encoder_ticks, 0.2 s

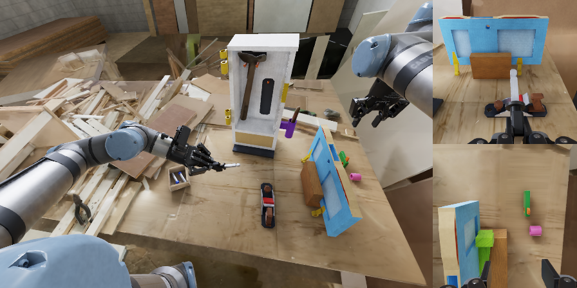R joints -83 -103 -80 -88 91 5, 592 -365 287, -2 0 -100, 2 -100 0, 57. L joints -65 -84 -121 -100 38 131, 415 120 227, 1 -87 -50, -100 -2 1, 13. Camera 73 6 734, 65 19 -74, 17 -98 -10
1104,881,1137,1041,3078,2107,57,1312,1094,669,906,2479,3544,13

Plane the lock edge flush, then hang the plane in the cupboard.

1228,985,1061,1004,3082,2232,62,1312,1094,669,906,2479,3544,0
